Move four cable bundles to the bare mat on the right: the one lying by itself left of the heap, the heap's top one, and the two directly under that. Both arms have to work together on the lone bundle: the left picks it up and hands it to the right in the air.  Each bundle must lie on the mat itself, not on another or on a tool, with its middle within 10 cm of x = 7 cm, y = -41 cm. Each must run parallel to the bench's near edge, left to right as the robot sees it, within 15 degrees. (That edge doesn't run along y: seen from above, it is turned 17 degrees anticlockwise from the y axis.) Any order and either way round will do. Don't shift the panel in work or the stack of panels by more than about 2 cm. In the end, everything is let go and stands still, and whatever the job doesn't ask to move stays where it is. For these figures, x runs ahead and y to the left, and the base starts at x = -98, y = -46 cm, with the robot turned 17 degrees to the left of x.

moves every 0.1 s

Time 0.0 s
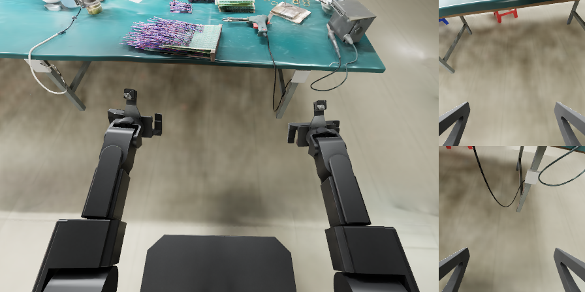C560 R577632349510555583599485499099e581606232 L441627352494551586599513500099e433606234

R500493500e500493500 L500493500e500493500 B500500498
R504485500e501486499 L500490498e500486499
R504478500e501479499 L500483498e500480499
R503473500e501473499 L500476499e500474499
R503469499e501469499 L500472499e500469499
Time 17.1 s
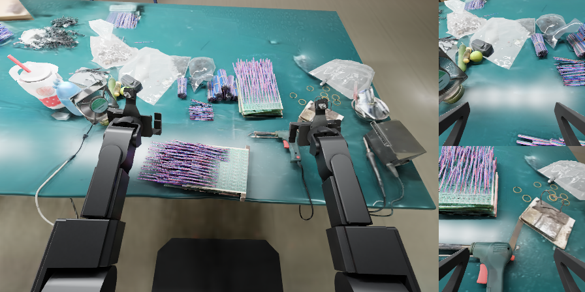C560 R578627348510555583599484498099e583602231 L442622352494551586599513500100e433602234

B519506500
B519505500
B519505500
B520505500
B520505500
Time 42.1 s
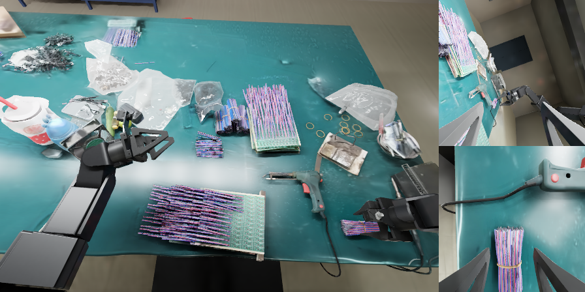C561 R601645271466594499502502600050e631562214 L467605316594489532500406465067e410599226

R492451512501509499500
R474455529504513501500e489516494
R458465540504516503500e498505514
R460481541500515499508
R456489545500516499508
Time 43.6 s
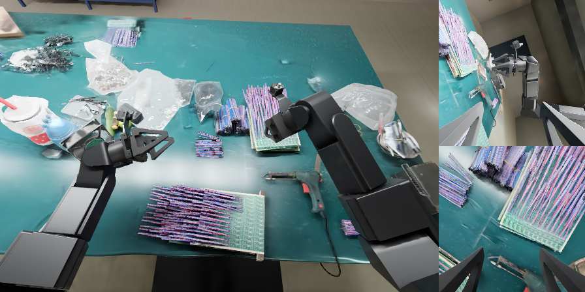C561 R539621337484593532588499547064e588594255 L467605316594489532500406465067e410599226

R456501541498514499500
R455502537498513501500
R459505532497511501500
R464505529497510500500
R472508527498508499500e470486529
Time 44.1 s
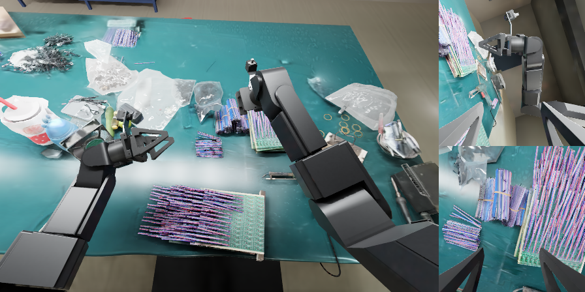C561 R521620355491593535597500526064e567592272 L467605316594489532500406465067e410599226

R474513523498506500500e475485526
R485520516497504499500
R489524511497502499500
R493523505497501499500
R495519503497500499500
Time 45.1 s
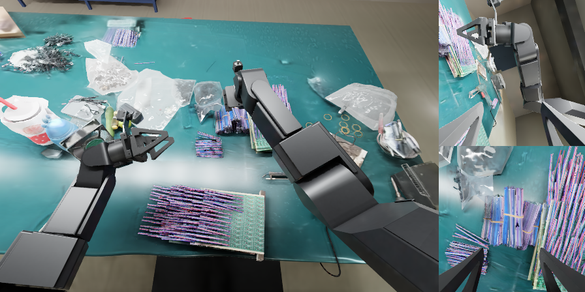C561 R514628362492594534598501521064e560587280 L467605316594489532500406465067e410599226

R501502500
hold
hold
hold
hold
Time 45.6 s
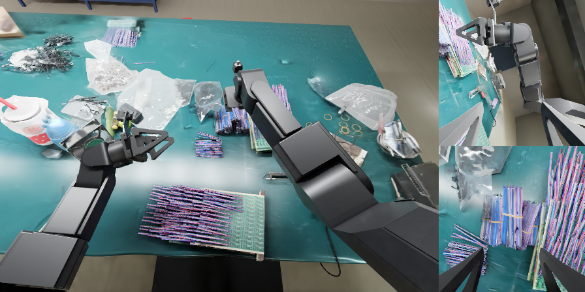C561 R514629363492594534598500521064e559587281 L467605316594489532500406465067e410599226

hold
R499506506
R498512512
R498519514498502500500
R492521514
R490523509
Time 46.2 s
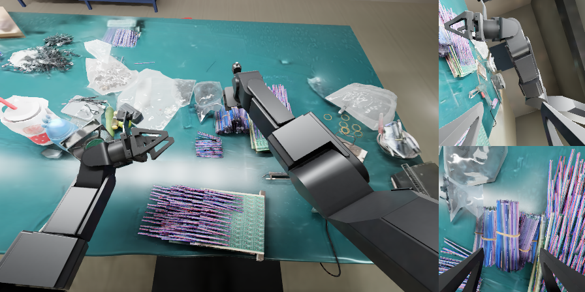C561 R514636370494593535598499520064e556583285 L467605316594489532500406465067e410599226

R495523506
R498522502
R498519501
R495514501
R494510501e493489509
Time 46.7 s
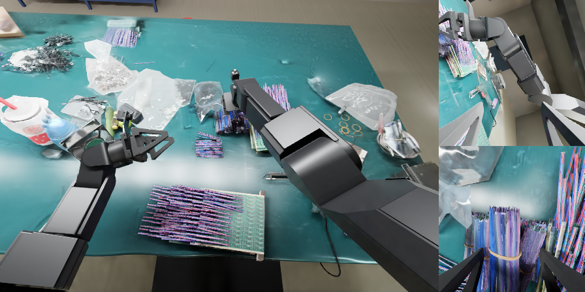C561 R514644372493594534598500519064e552579289 L467605316594489532500406465067e410599226

R494504500e496492506
hold
R498500499500500500480
R498500499500500500480
R497500499500499500489
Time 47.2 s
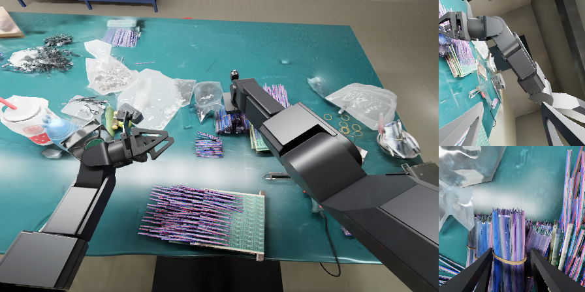C561 R513645372493594533598501519043e552578291 L467605316594489532500406465067e410599226

R497500499
R498500499
R498500499
R498499499500500500466
R498499499500500500466
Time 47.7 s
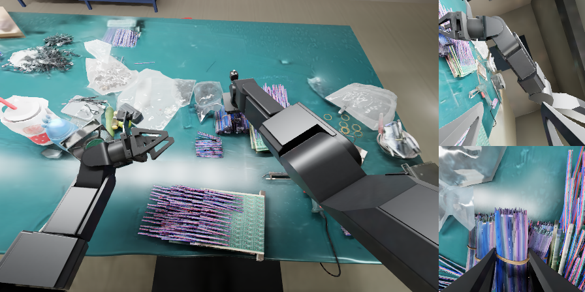C561 R513645372493594533598500519035e551578291 L467605316594489532500406465067e410599226

R499499500500500500475
R499499500500500500477
R499500499500500500478
R499500499500500500479
R499499500500500500479
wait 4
R501489499
R501480498
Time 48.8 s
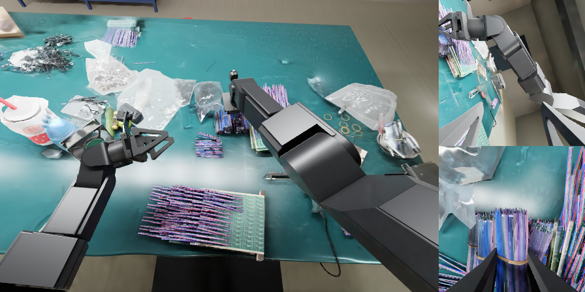C561 R513645372494595532598500519031e551578291 L467605316594489532500406465067e410599226

R502461501503499501490
R508452500503498501490
R524447491505493501490
R533446482505488501490
R546462469505485501490
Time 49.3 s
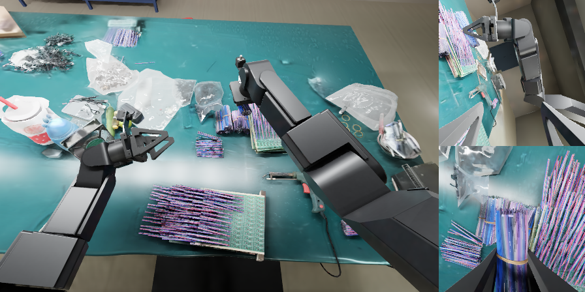C561 R519625364490595530595501530031e567583283 L467605316594489532500406465067e410599226

R552476462505483501490
R556489456504482500490e576500461
R557494456503482500490e575490461
R560494457504480498490
R555494456503480499490
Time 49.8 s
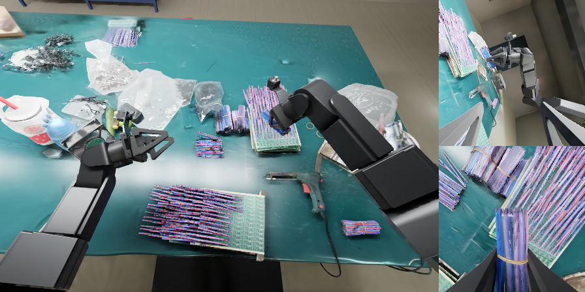C561 R542625344480594526582501558031e598583266 L467605316594489532500406465067e410599226

R555494455502480499490
R557497454502480499490
R561496456502480498490
R559496456501480498490e548454467
R558496456501481499490
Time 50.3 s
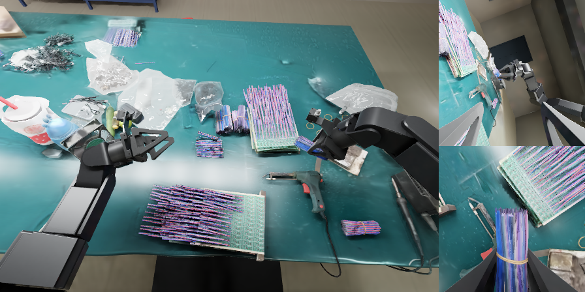C561 R570625319469593518550500586031e625566247 L467605316594489532500406465067e410599226

R558498454500481498490
R557501453499482497490
R556501456499483498490
R554503461500486498490
R553506465499489497490
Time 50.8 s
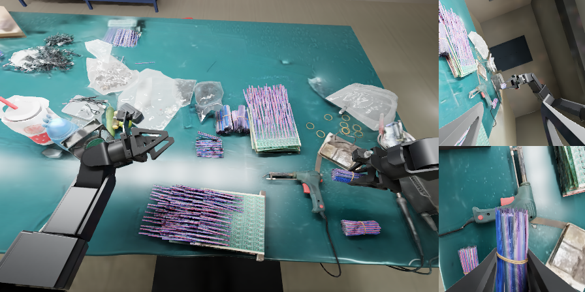C561 R593629296465593507517499598031e636550235 L467605316594489532500406465067e410599226

R543516468498490498490
R535523474499491498490
R524529480499492499490
R517532483499493499490
R509534488498496500490
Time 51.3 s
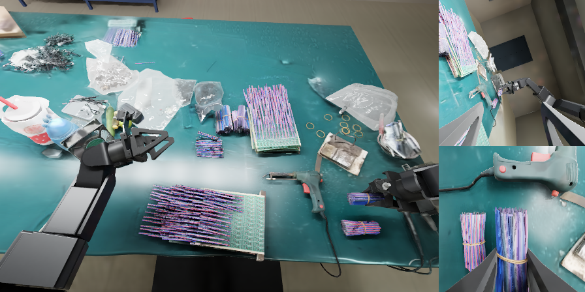C561 R607642286466594502500498600031e637549232 L467605316594489532500406465067e410599226

R501534492
R499531495
R502524500
R505519501
R503517501
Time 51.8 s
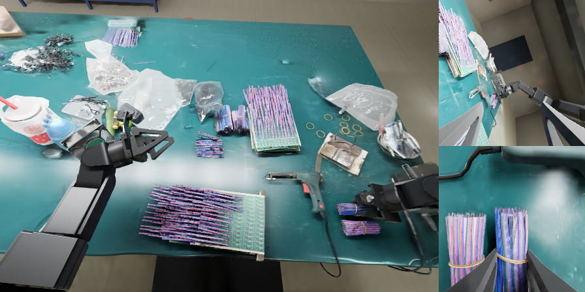C561 R606657283466594500500500600031e633556235 L467605316594489532500406465067e410599226

R502513501
R502510501
R503504502
R501503501
R501503501
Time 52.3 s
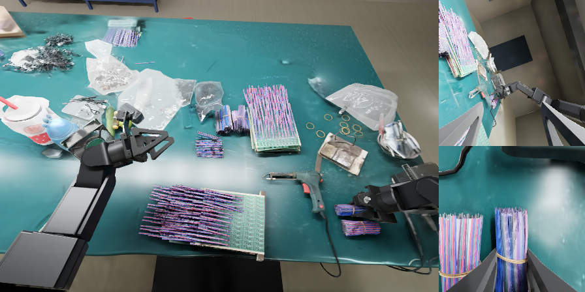C561 R606659283464593500500500600031e632558236 L467605316594489532500406465067e410599226

R501503500
R501503501
R501503500
R501503500
R501503500
R501499501500500499514
R501495502500500499510
R501495503500500499511
R500495503
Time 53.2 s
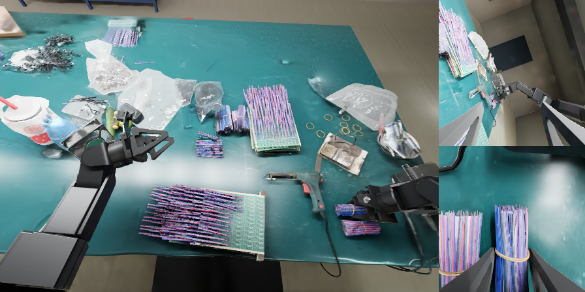C561 R607660283466594499500501600041e632558236 L467605316594489532500406465067e410599226

R500495503
R500496503
R500496503
R500496503
R500488503
R501481503
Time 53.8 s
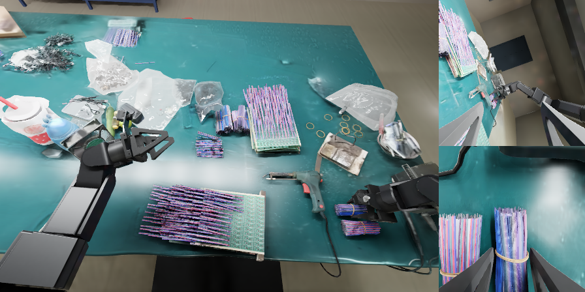C561 R606659283465594499501501600042e632558236 L467605316594489532500406465067e410599226

R501469504
R504462504
R501454506502503499500
R495450507502508499500
R482452513502510500500
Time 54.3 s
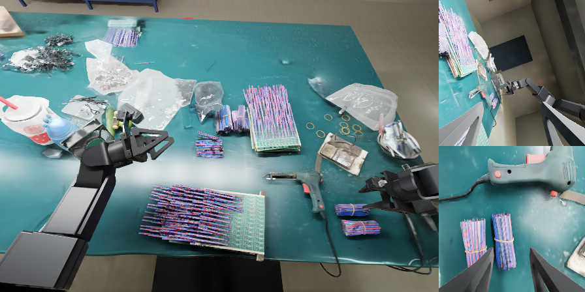C561 R604639287466594503512501599042e637549232 L467605316594489531500406465067e410599226

R471456519501512500500
R457470531502515500500
R448484536502516500500
R436494538502516503514
R433495539502517504514
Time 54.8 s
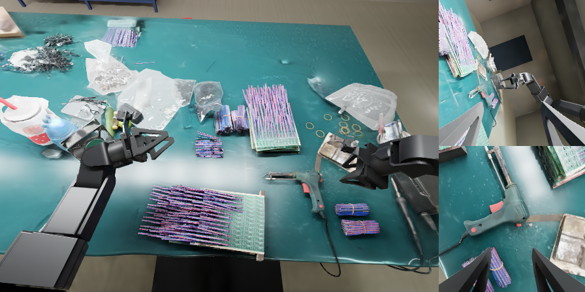C561 R588629302471595513541500591047e634556234 L467605316594489532500406465067e410599226

R436496536501518503508e468550518
R436496536502518503500e461552520
R432494537503519504500
R437491541503520502500
R437490541503519503500
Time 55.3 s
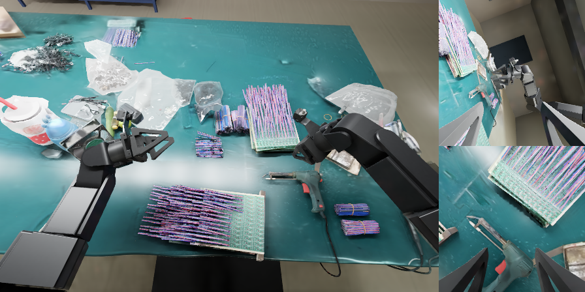C561 R560629321479595523573499568054e615580245 L467605316594489532500406465067e410599226

R437492539502519503500
R440496537501519502500
R441501537499519502500e442515541
R445503534498518502500e445507541
R451502534499516499500
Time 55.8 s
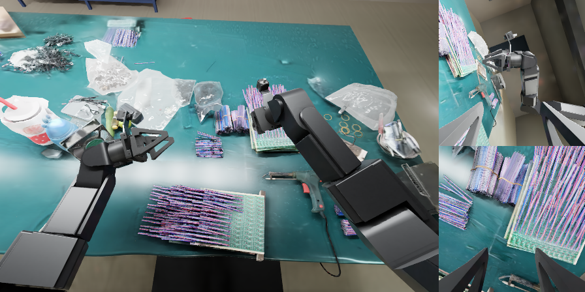C561 R530625343488593534594500534054e584591265 L467605316594489532500406465067e410599226

R454504530499515500500
R455505526498513500500
R463506524497511500500
R467507524498510499500
R476513521498509498500
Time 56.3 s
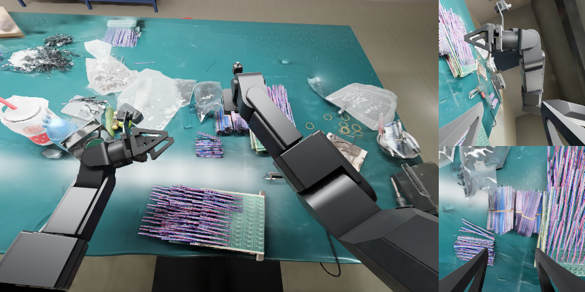C561 R511625357494593535599501513054e560589278 L467605316594489532500406465067e410599226

R479519516497507499500e473485519
R490524511497505499500e483488514
R497523509498501497500
R499521505
R498517502
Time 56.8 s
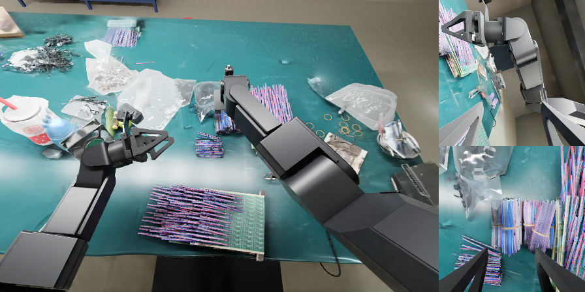C561 R506634363498594535600499508054e552585284 L467605316594489532500406465067e410599226

R498509501
R499503500
R498501500
R498500499
R497500499
R498500499
R498500499
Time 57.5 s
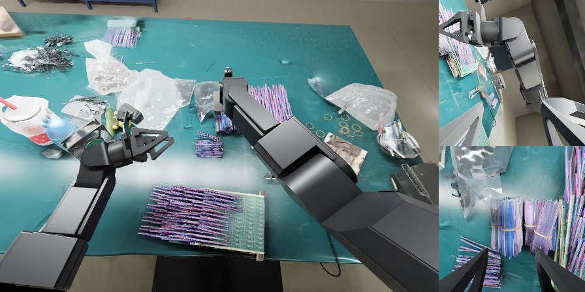C561 R506635363498594534600499509054e551584284 L467605316594489532500406465067e410599226

hold
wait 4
R499510503
R499520506
R500527506
R503530507
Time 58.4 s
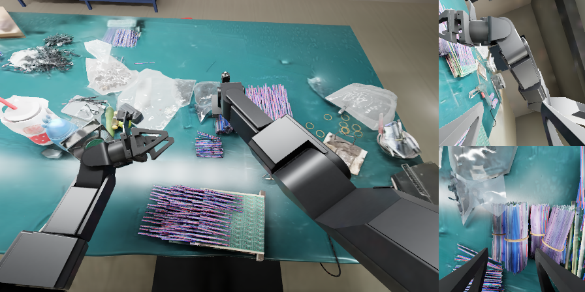C561 R504643366497593536600500510054e548582286 L467605316594489532500406465067e410599226

R504527507
R505524505498502499500
R504519503
R504516500
R504509499
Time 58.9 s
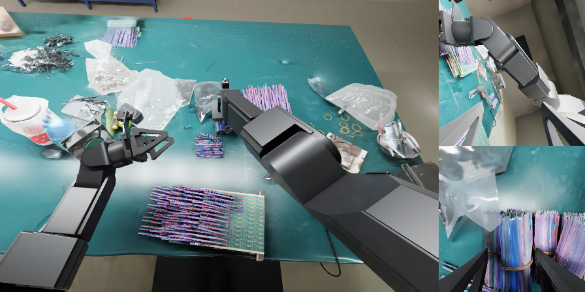C561 R505652369497594535600500508054e542577291 L467605316594489532500406465067e410599226

R503503499e499493505
R501500500499500500490e501495503
R506498504501499497490
R506499502500501499494
R503500500
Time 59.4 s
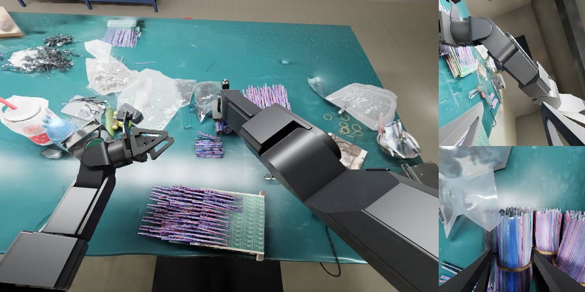C561 R504652369497594533600500508044e541575292 L467605316594489532500406465067e410599226

hold
hold
R502500500500500500465
R502499500500500500465
R501499501501500500476
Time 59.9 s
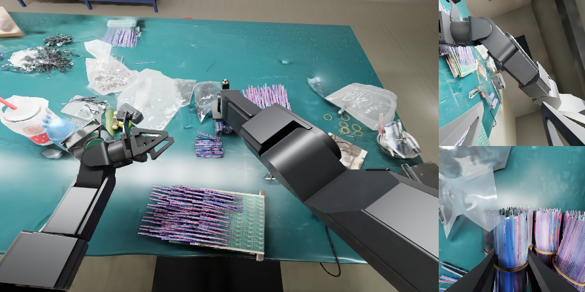C561 R505652369497594533600500508033e542575292 L467605316594489532500406465067e410599226

R500499501501500500478
R500499500500500500478
R501499500500500500479
hold
hold
R500498501
R500498501
hold
hold
hold
hold
R500498501
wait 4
R501490500
R501480499
R500465500
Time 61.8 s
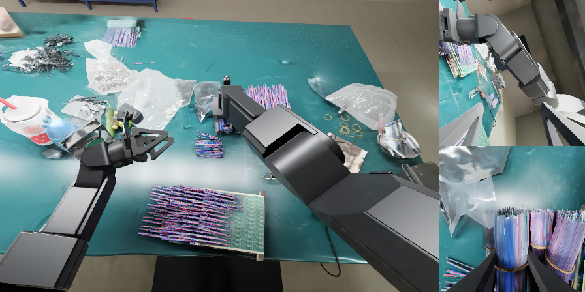C561 R505648369497594533600500507031e544577291 L467605316594489532500406465067e410599226

R499456498502497501490
R505446493504490501490
R514442487504486501490
R535454478505483501490
R546470469504481501490
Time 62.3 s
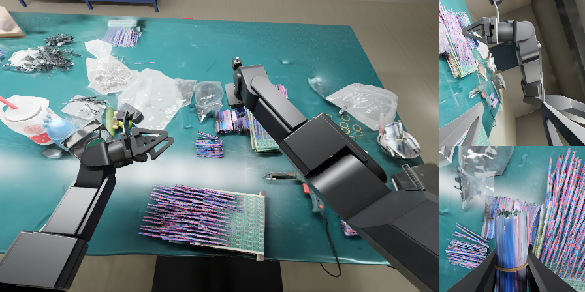C561 R514626363493594533597499522031e564583285 L467605316594489532500406465067e410599226

R554488461501480501490e579501469
R555496460501479501490e576493467
R557498462502478499490
R555499462501478500490
R555501461500478500490
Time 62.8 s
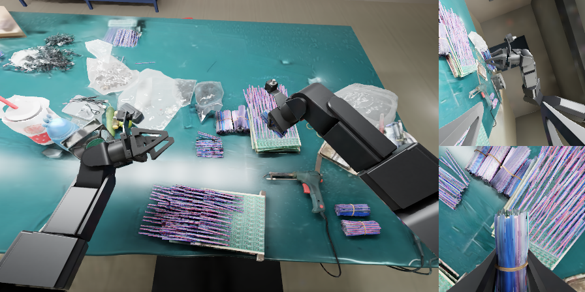C561 R544626340479594526578500563030e603578266 L467605316594489532500406465067e410599226

R559500463501479499490
R561499464501479499490
R561501463499480499490
R561502464499481499490
R561504463498481499490
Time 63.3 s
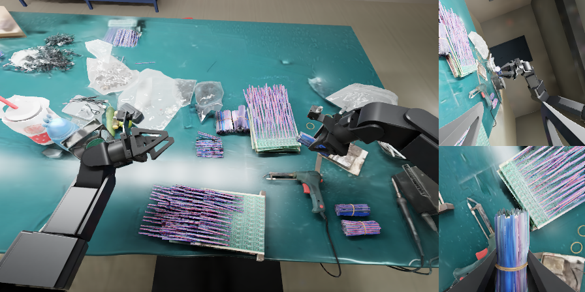C561 R570624321467593518544498590030e626561251 L467605316594489532500406465067e410599226

R563507463498483498490
R565509465498485497490
R560512466497487497490
R554513470497488498490
R545520475498490500490
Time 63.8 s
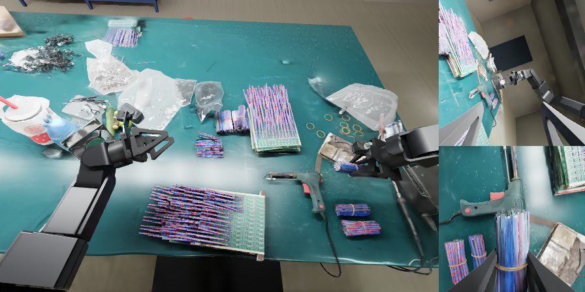C561 R596629304466594506512498599029e635548242 L467605316594489532500406465067e410599226

R539527479498493500490
R527535481497494500490
R518538485497494499490
R509540488497497500490
R500540492498500501490
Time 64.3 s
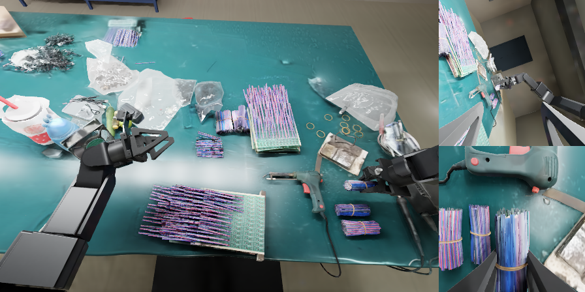C561 R607644297467594502499498600029e635550243 L467605316594489532500406465067e410599226

R496537494
R499533494
R501528495
R501525495497502500490
R500520496
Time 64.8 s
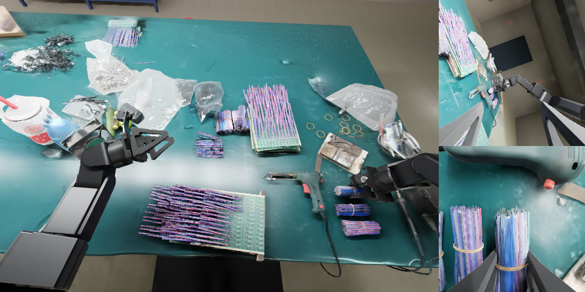C561 R607656296466594501499499600029e631556246 L467605316594489532500406465067e410599226

R500518496
R500512497
R500508497
R499505498
R499505498
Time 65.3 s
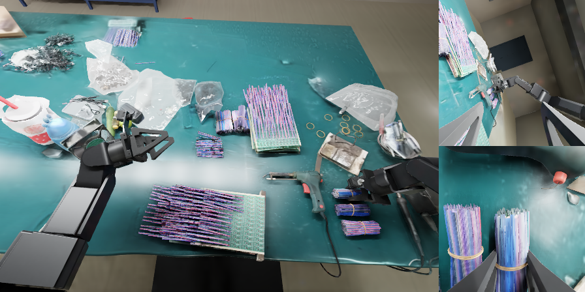C561 R607659296466594500500500600029e630558247 L467605316594489532500406465067e410599226

R499503499
R499502499
R499503499
R499502499
R498502498
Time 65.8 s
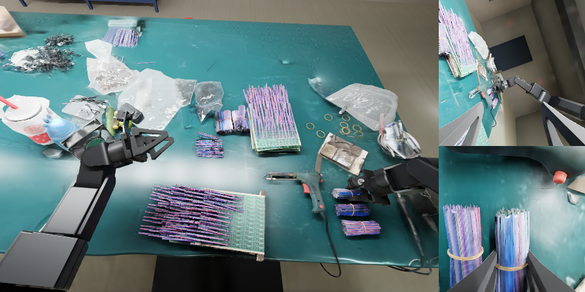C561 R607659296466594500500500600029e630558247 L467605316594489532500406465067e410599226

R498502498e498504497
R498502499
R497502501
R498502497
R498502498
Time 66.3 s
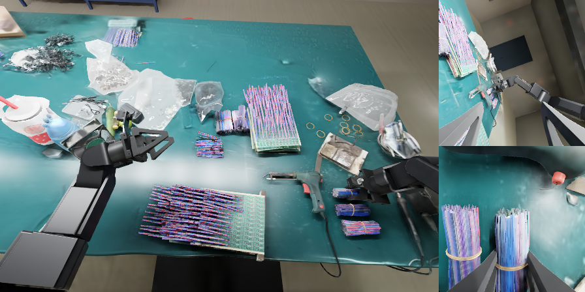C561 R607659296466594500500500600029e629559247 L467605316594489532500406465067e410599226

R498498499500500501514
R498494500500500501511
R498494499500500500512
R499495500
R499495499
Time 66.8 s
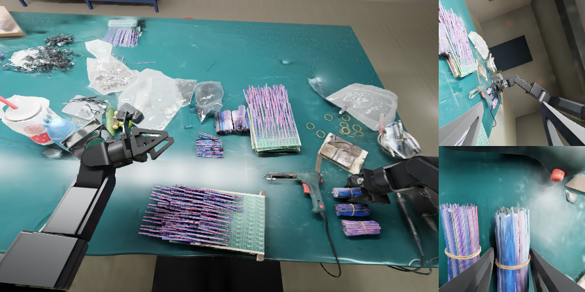C561 R607659296467594500501500600041e629559247 L467605316594489532500406465067e410599226

R499495500
R499495500
R499495500
R500488501
R500481501
R503470503
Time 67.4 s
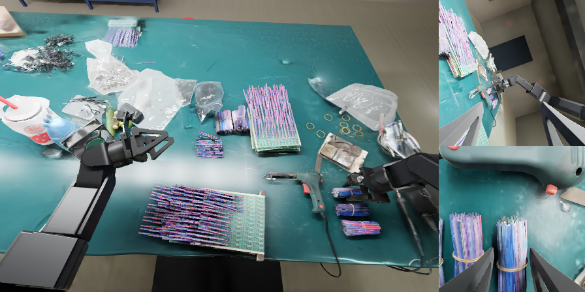C561 R605655296465594499500501600041e630557245 L467605316594489532500406465067e410599226

R506463502
R502455505501505499500
R496451507501511500500
R482453516503515500500
R471457521502519499500
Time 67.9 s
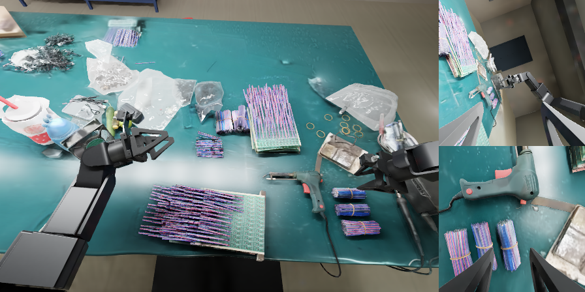C561 R601634300467594506522502598041e634552239 L467605316594489532500406465067e410599226

R456472527502520500506
R449486530502521500506
R438497528501521502506
R436498526501520503500
R440497525501520503500
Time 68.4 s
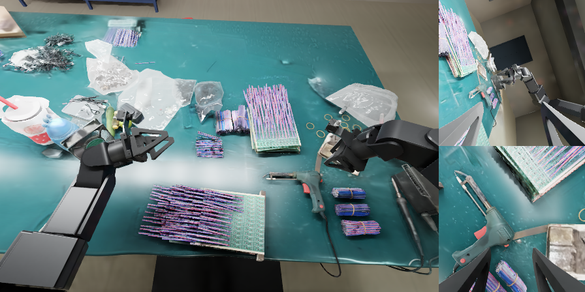C561 R581629315475595520559499581048e629563240 L467605316594489532500406465067e410599226

R442497526501521503500
R442494529502521503500e457547516
R442494529503521502500e451545519
R441493531503522503500
R442492531502521502500
